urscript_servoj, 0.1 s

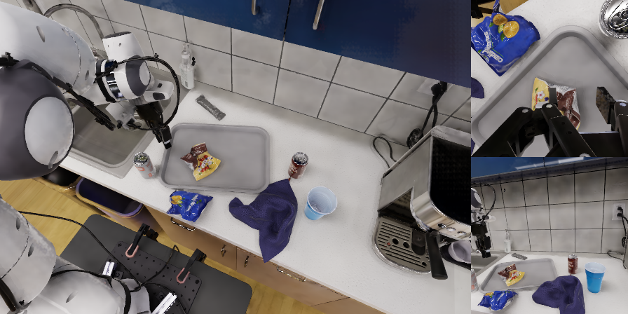R joints -1 10 19 -128 -15 123 51, 460 116 295, -17 -23 -96, 40 87 -28, 45. Camera 86 -300 1003, 49 21 -84, 39 -92 0
servoj([-0.0104, 0.1747, 0.3345, -2.2369, -0.2674, 2.1402, 0.8901])
rq_move(123)

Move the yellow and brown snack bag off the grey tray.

servoj([-0.0011, 0.2915, 0.3036, -2.1344, -0.3277, 2.1435, 0.9894])
rq_move(122)
